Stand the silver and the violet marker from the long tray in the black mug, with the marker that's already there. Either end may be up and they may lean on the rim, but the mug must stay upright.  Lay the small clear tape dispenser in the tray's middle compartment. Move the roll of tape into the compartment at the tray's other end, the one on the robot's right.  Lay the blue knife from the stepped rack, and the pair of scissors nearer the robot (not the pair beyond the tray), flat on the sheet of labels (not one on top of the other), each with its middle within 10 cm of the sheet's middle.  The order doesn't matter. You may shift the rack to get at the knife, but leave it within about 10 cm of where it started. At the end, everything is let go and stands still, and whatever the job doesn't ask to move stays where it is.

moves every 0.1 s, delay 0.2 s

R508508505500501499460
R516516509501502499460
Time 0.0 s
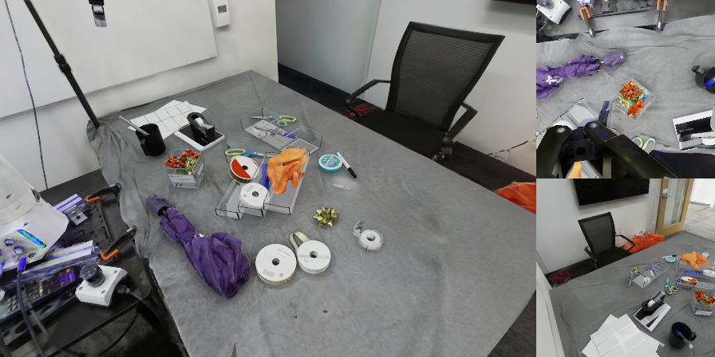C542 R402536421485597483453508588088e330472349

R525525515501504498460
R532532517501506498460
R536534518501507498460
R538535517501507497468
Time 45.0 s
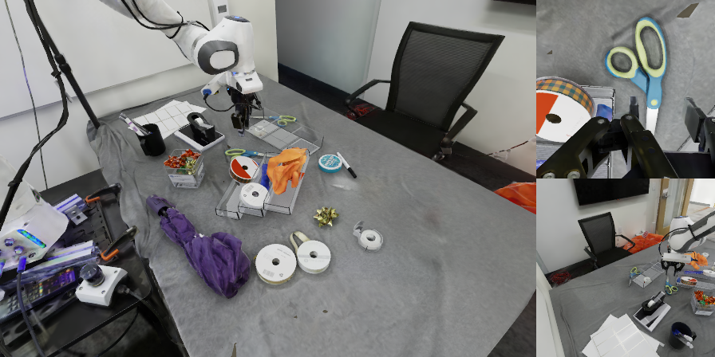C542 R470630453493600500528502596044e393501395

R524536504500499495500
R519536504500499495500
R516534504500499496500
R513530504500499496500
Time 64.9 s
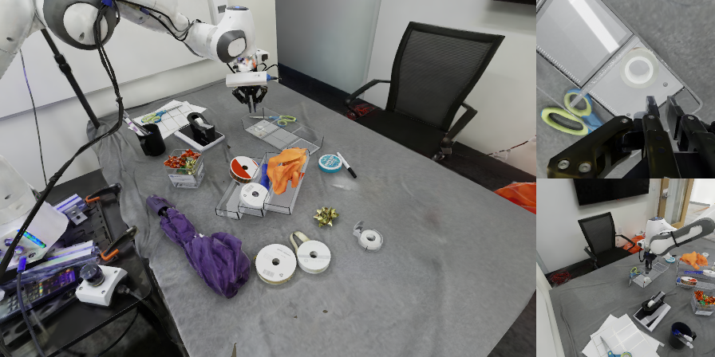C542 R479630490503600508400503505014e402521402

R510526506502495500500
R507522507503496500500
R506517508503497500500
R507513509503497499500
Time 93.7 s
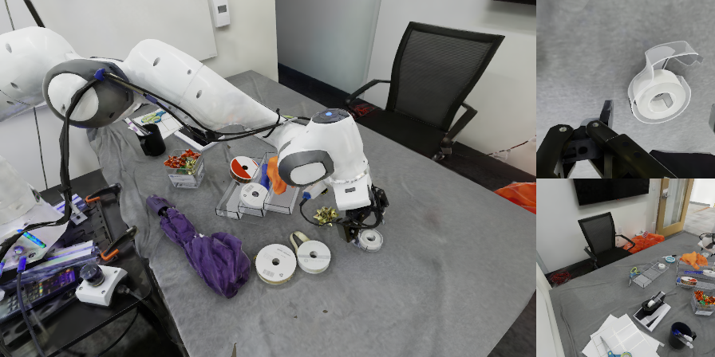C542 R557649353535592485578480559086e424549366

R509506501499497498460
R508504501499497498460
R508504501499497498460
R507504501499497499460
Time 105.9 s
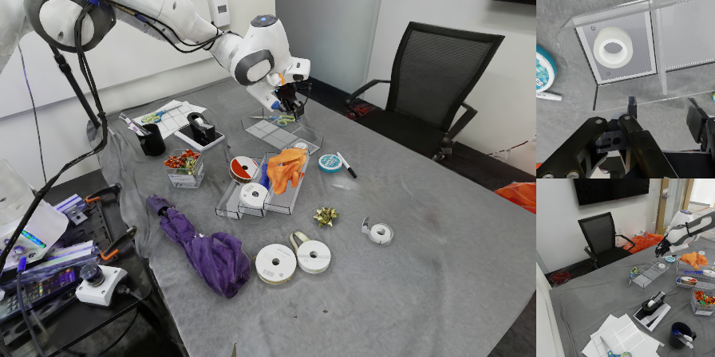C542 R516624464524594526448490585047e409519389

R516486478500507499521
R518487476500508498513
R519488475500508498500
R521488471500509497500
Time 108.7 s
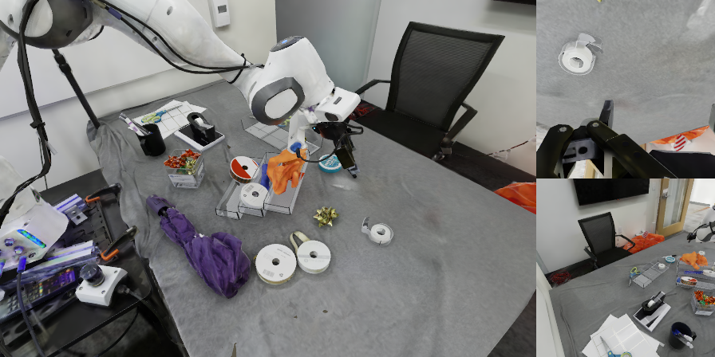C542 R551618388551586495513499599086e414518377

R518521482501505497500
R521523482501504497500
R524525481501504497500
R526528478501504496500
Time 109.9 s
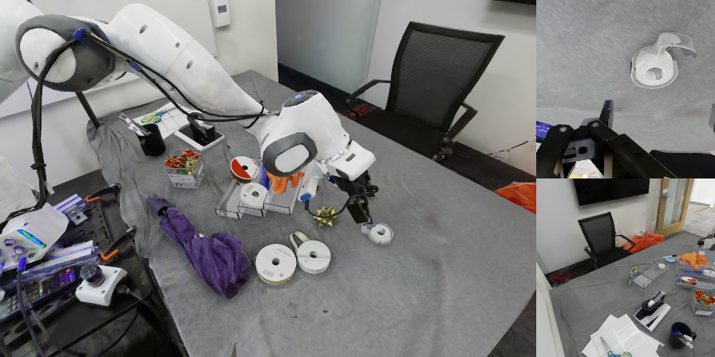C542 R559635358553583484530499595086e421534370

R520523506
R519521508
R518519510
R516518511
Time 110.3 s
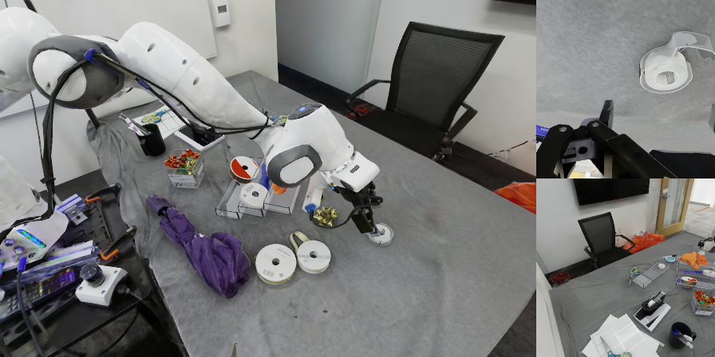C542 R562639355554583484531499595086e423540368

R515518511
R514518511
R513519511
R511517511
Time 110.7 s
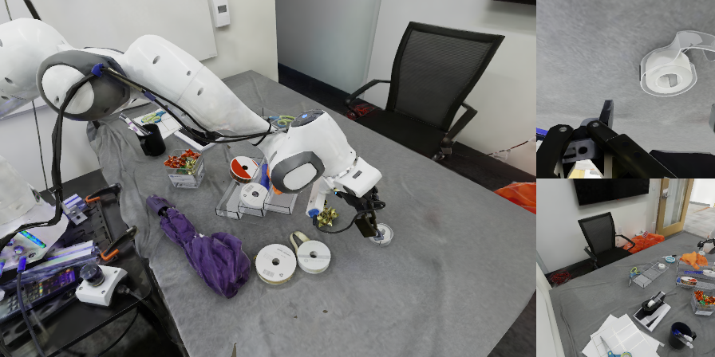C542 R564642355555582484530499595086e423545367

R509514512
R508512512
R507510512
R506509512
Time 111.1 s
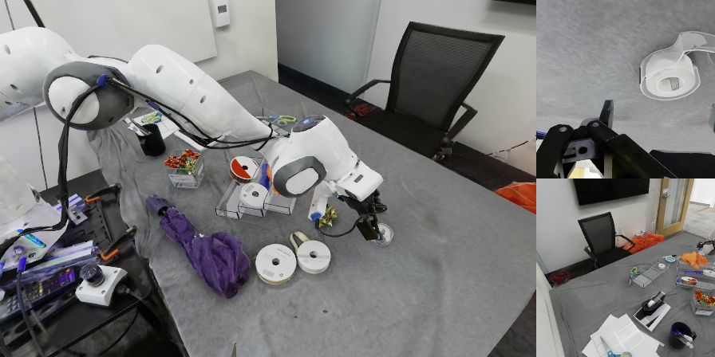C542 R565644355556581484530498595086e424549366

R505509512
R507506512
R510499512
R512491510501498498500
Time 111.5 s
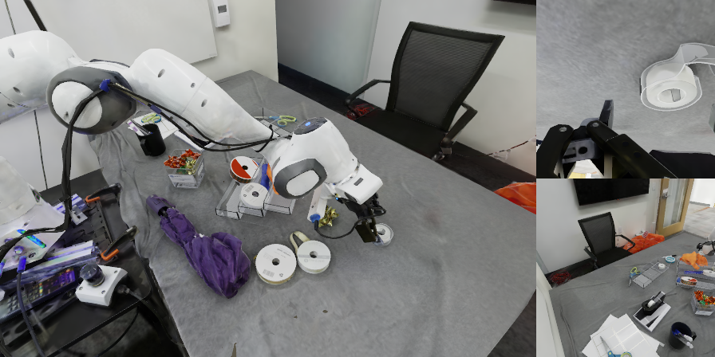C542 R564648355554583484531499595086e424551366

R511486508
R508486504
R504490501
R500496499
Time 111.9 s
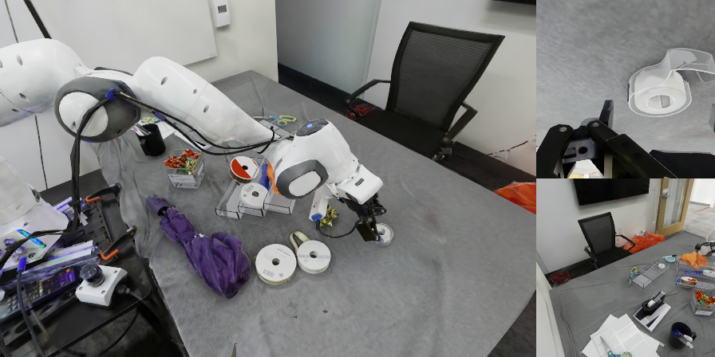C542 R566648358555582485530497595086e424554366

R498500498
R497501499
R497501500
R497500501
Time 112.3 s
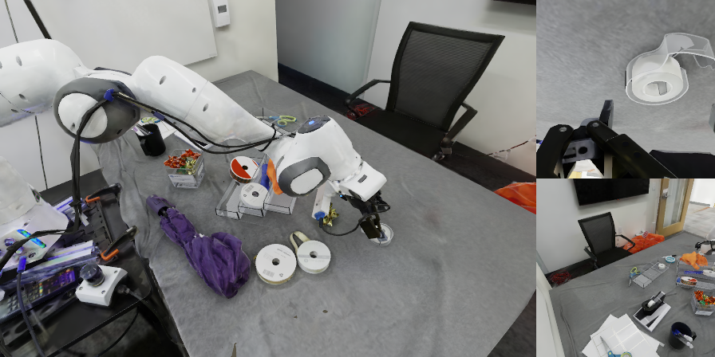C542 R567646358555582485530497595086e424554366

R497500501
R497500500
R497500500
R498500500
R498499500
R499498500
R499498500
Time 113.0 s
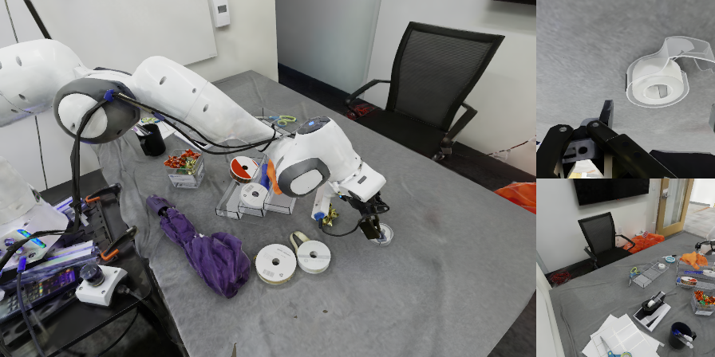C542 R567647358555582485530497595086e424554366

R499498501
hold
hold
hold
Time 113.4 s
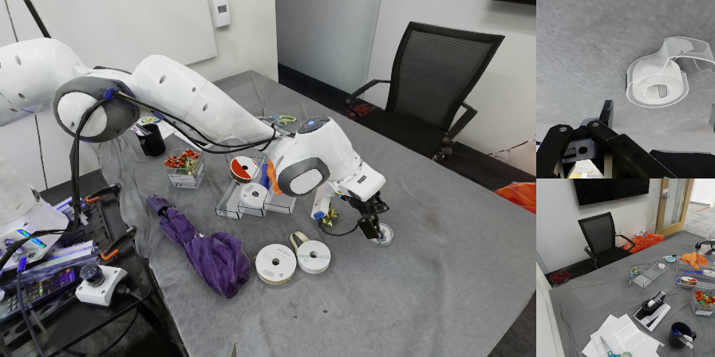C542 R567647358555582485530497595086e424554366

hold
hold
hold
hold
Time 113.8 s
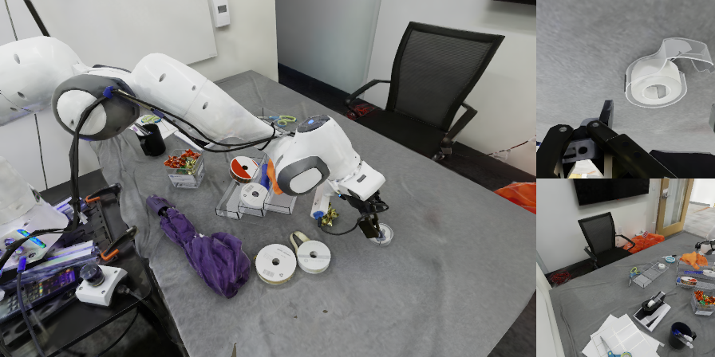C542 R566647358555582485530497595086e424553366

R502501499501497499500
R504503499503494500500
R505506499505490500500
R507506498506488500500
R509505497505491499500
R510505497504494498500
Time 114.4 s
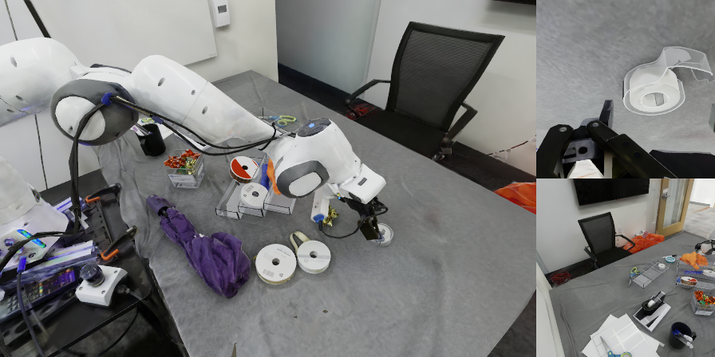C542 R566649359554584490524496597086e424553364

R509507498503496498500
R508510499502498498500
R508510498
R508511496
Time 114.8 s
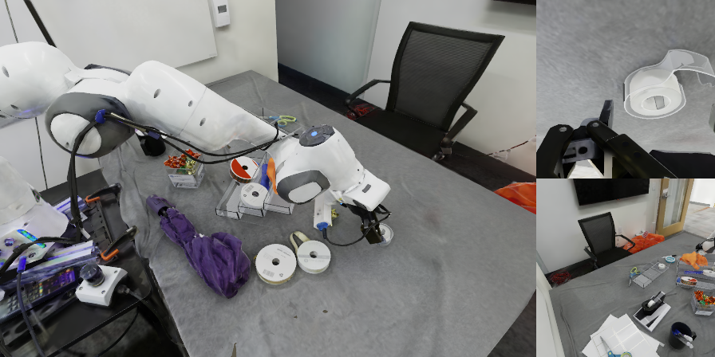C542 R566649359553585497517493598086e424554360

R508511495
R508509495
R508507495
R509505495
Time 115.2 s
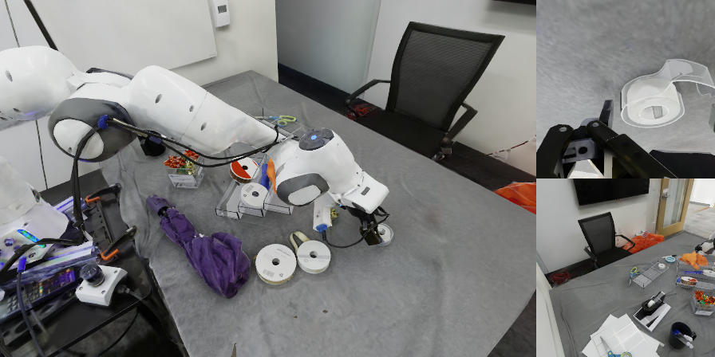C542 R566652359553585497517492598086e424556360

R509503495
R508503494
R508503494
R508501495
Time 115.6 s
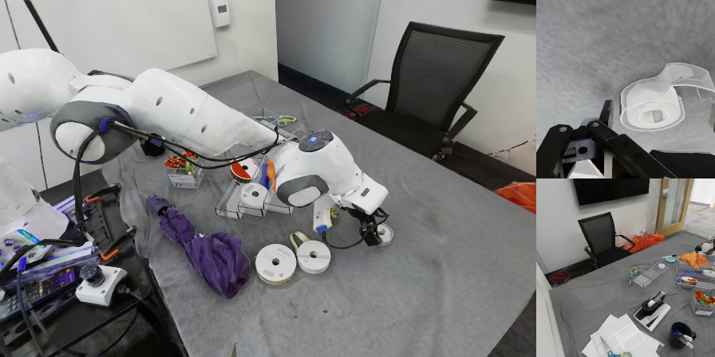C542 R566653359553585498517492598086e424557360

R510495497
R511489501
R508490502
R506491503
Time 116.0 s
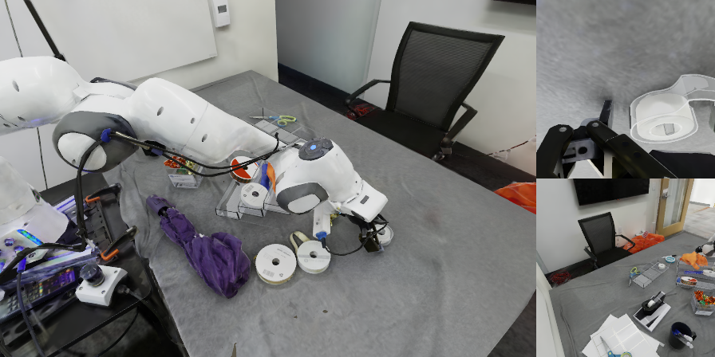C542 R566656357554584498517492598086e424561358

R503493502
R501496501
hold
hold
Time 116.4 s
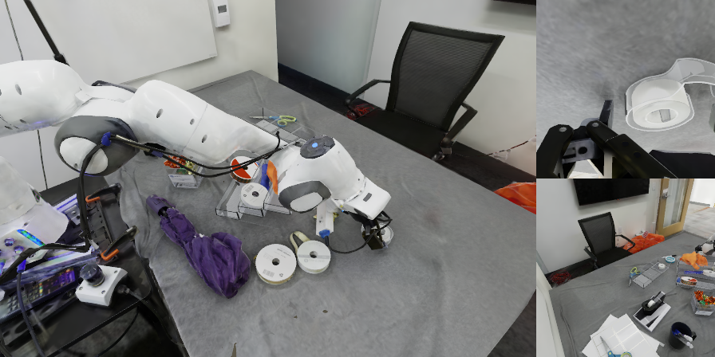C542 R568653358555583498517491598086e424562358

hold
hold
hold
hold
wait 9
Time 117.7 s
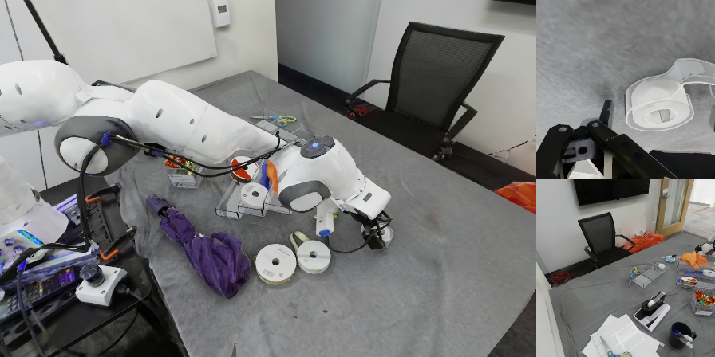C542 R568654358555584498517491598086e424562358

R500498500
R500498499500500500460
R500498499500500500460
R500498499500500500460
R500499499500500500460
R500499499500500500460
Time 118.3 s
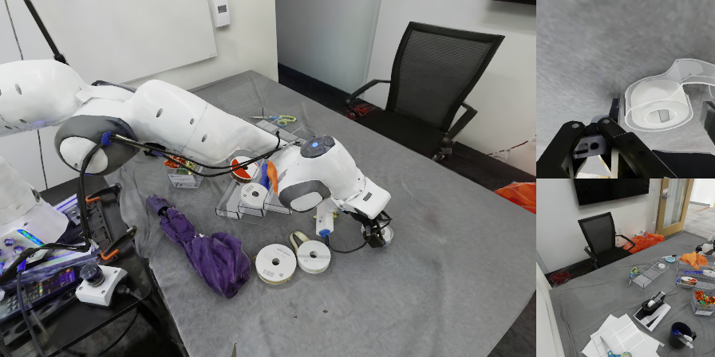C542 R568654358555584498517491598069e424562358

R499500499500500500460
R499500499500500500460
R500500500500500500460
hold
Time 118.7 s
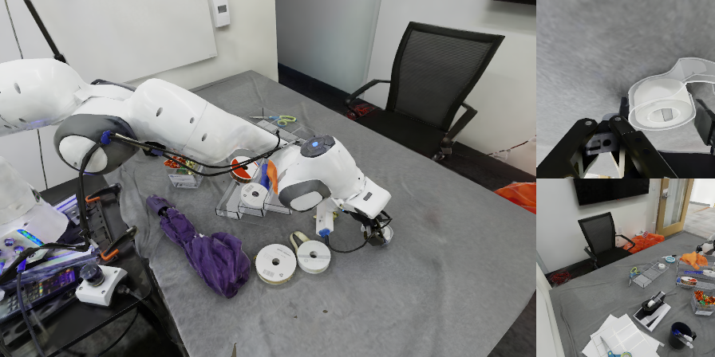C542 R568653358555584498517491598059e424561358

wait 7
R499491500
R498482500
R498466500
R497452501
R494443509
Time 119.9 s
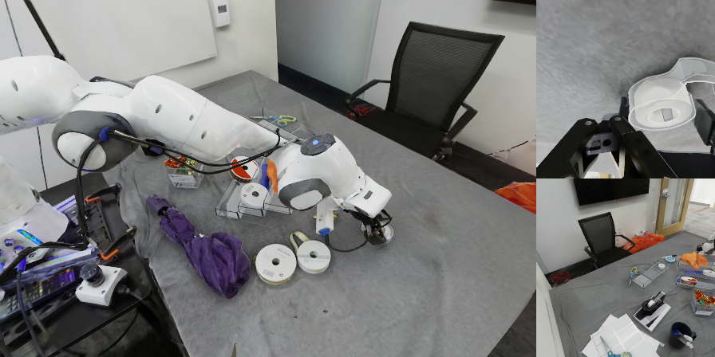C542 R568652358555584498517491598059e424560358

R490439518499501501490
R484445535499502502490
R478451549498504503490
R475464552499506503490
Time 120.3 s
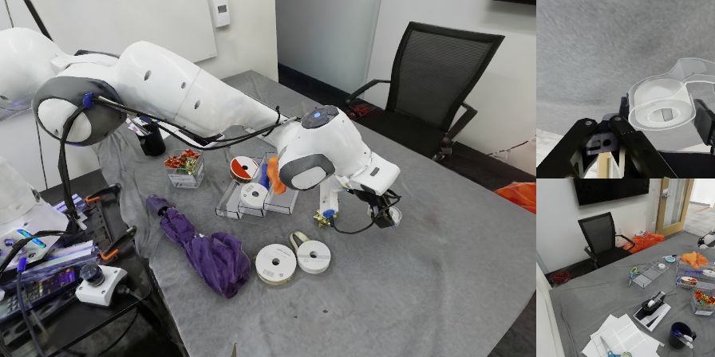C542 R569635360557582498516492598059e424545361

R475474549499506503490
R476481542499507503490
R482489525499506503490
R483490525499506503490
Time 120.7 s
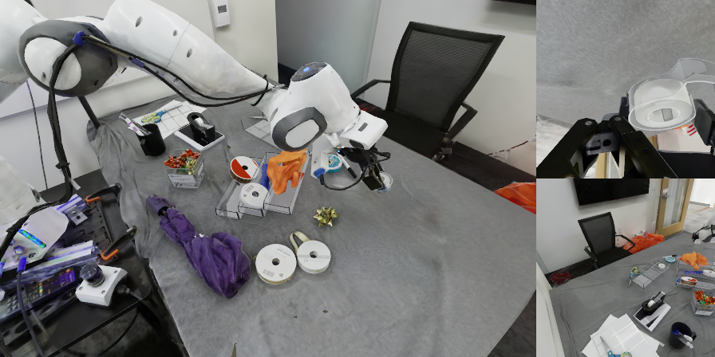C542 R565622377556582496517493598059e420532371

R484490528499506503490
R484489536499506502490
R486491532499505502490
R485492535499504502490
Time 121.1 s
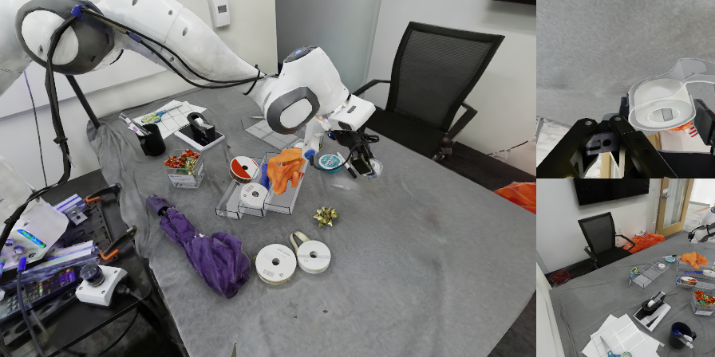C542 R561619386555583493521495598059e417528377

R485493536499505502490
R484493540499505502490
R487494532499505501490
R485494535499505501490
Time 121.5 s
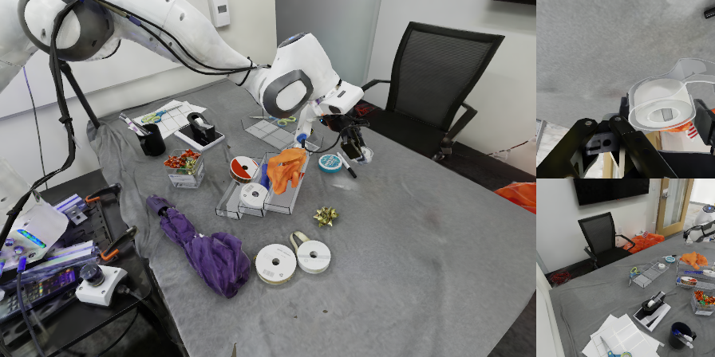C542 R558617396554584491523496597059e415526383

R484495536499505501490
R483495541499505501490
R486495534499504501490
R485495536499504501490
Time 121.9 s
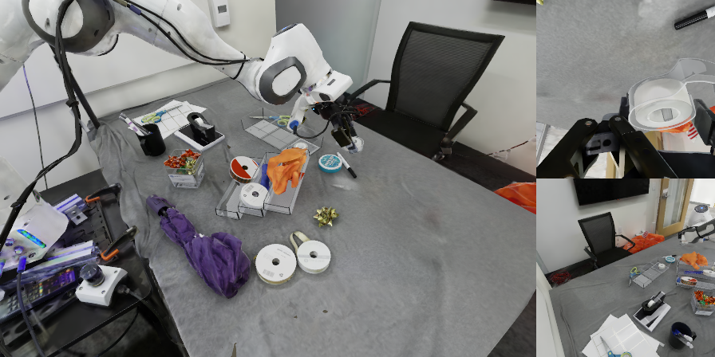C542 R554615408553584488526497596059e412525390

R484495538499505501490
R482495542499505501490
R486496536499504500490
R485496538499504500490
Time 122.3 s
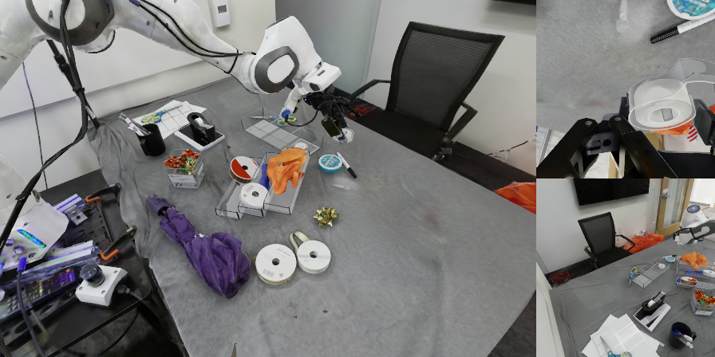C542 R549614418552584486529499596059e408525395

R484497539499504500490
R482498543498505500490
R487498536499504500490
R485500538499504499490
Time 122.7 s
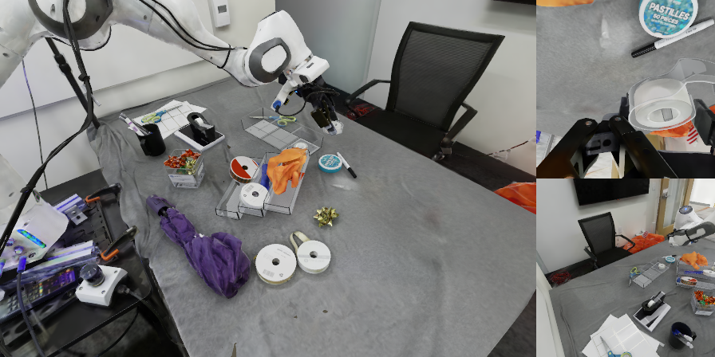C542 R543614428551584484531500595059e405524400

R484503539499504499490
R481506542498504499490
R486506536498503499490
R485509537498503499490
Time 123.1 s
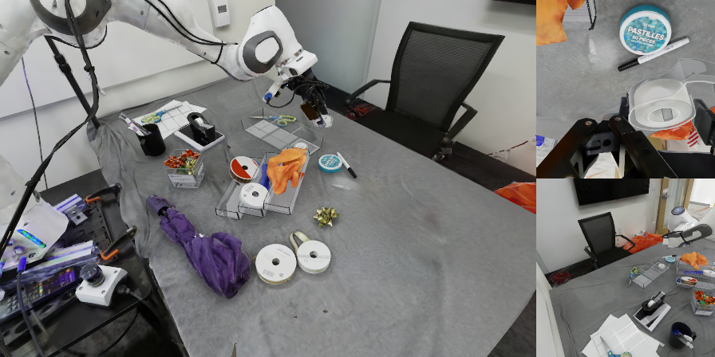C542 R537614438550585482534501594059e401524405

R484511538498503498490
R481514541498504498490
R486512535498503498490
R484513537498503498490
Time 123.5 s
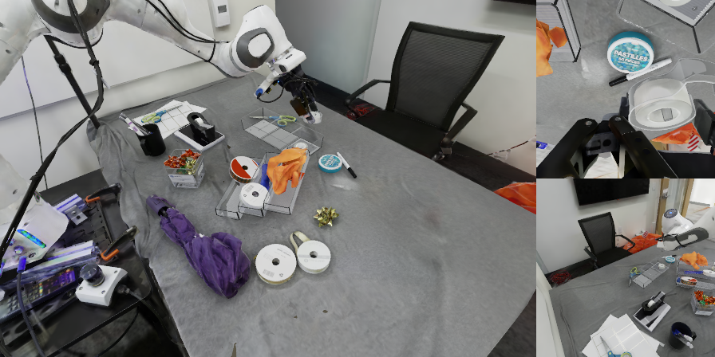C542 R530616447548585480535502593059e398525409

R483514537499503498490
R480516540499503498490
R485513534499502497490
R484514536498502497490
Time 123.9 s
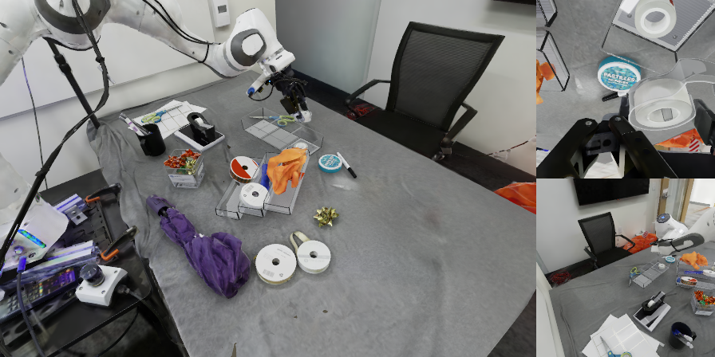C542 R523620455547585478537503593059e395527413

R482515537498503498490
R479517541498503498490
R484514536499502498490
R485520535499502497490
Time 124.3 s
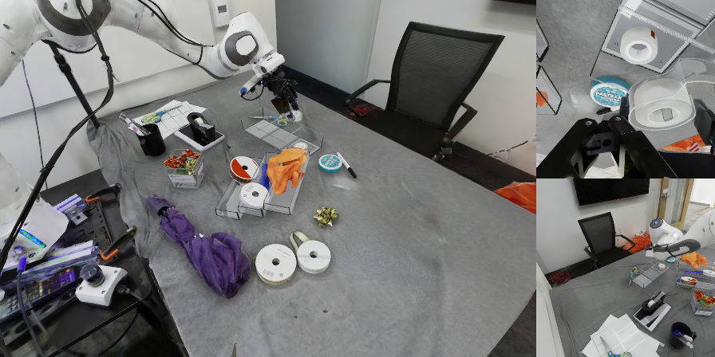C542 R516623463547585476539504592059e392529416

R485526534499502497490
R488524529499502497490
R492532526499502498490
R496535522499502498490
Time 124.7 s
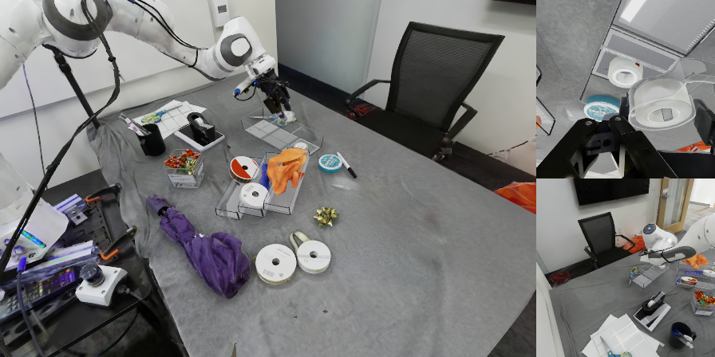C542 R510628471547585475540505592059e390533419

R499531518
R501531516
R502528514
R503526513
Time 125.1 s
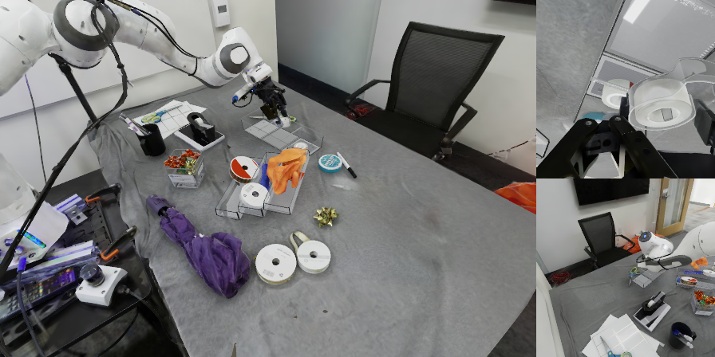C542 R507636474547584473541506591059e389539421

R503521513
R502519513
R501517514
R500515514
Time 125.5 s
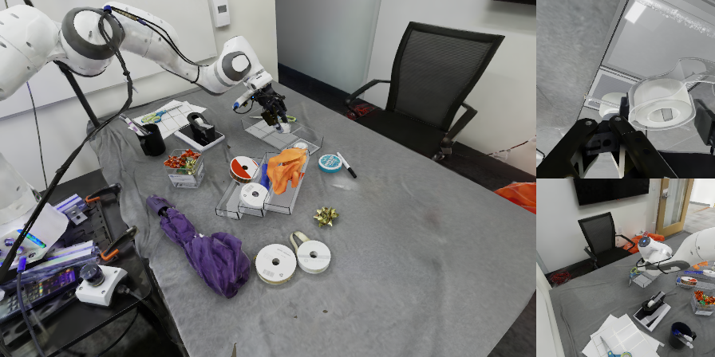C542 R507642473547584472541507591059e390544421

R499515514
R499516513
R498516513
R498515513503500499490
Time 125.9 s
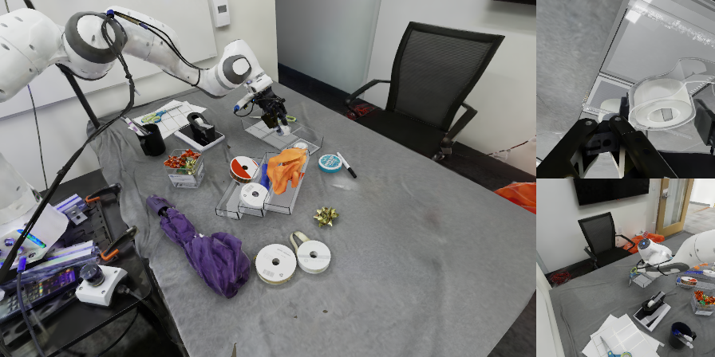C542 R507645473547584472542507591059e391546421

R499513514503500499490
R500511515503499498490
R500509516503499498490
R500509516503499498490
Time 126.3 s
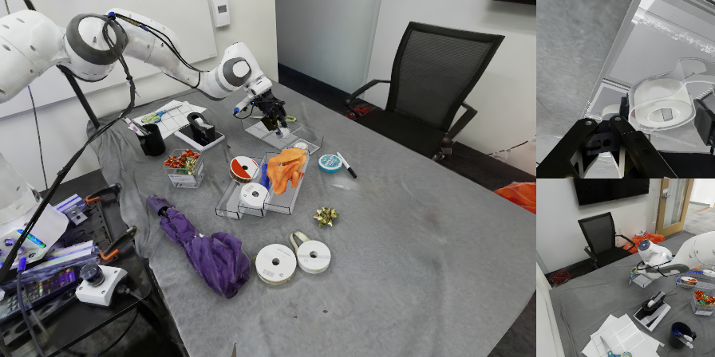C542 R507647472547584471542508590059e391547421

R500508516503499498490
R500508516503499498490
R500507515503499499490
R501505512
R502502507
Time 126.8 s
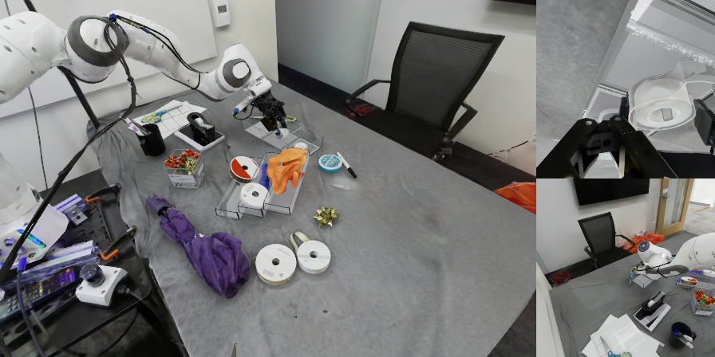C542 R506648473547584472542507590059e391548421

R503499503
R503498500
R502498499
hold
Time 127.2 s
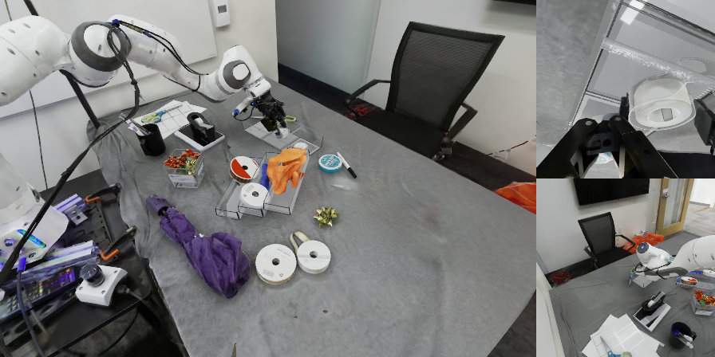C542 R507649477548584474541505591059e391551421

R498500499
R497500500
R497500499
R498500499
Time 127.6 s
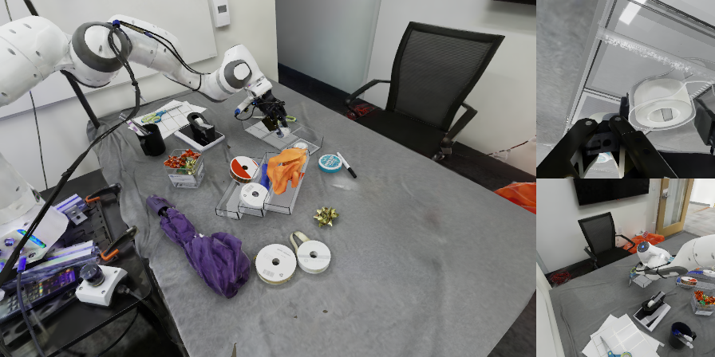C542 R507649477548584474542504591059e392551421

R498499498
R498499498
R498499498
R498499498
R498499498
R498499498
R498499498
R499499498
R499499498
R499499498
R500498499
R500498499
R500498499
R500498499
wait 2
